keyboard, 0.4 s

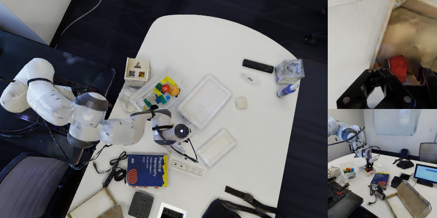R 81 1380 100, 0 100 0, -87 0 49, 44. Camera 1423, 0 98 19, 100 0 0

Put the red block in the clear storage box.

> x40
